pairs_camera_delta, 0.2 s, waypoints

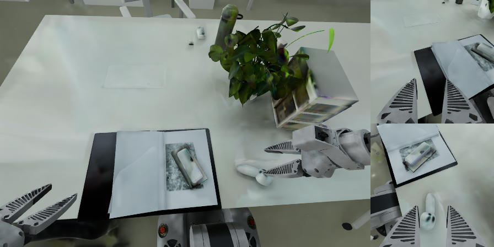R 269 122 506, -38 34 86, 30 -84 46, 69. L -340 190 422, 14 -16 98, 95 29 -9, 69. Camera 627, 6 -46 -88

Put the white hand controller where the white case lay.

done
